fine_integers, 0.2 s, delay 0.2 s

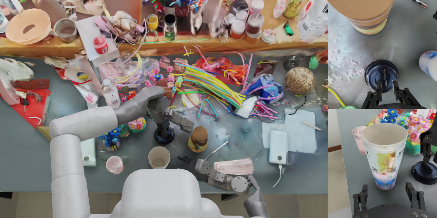R 245 -44 94, 33 89 -32, 94 -35 0, 72. L 398 1 73, -14 -17 -98, -94 33 8, 22. Camera 21 5 1315, 36 0 -93, 1 -100 0
24482,-4406,9376,-17458,-12130,-12462,7191,39750,137,7318,17072,-23743,763,2173

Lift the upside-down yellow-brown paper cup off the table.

24206,-4871,9957,-17461,-12171,-12407,7240,39731,109,7374,17066,-23732,753,2158
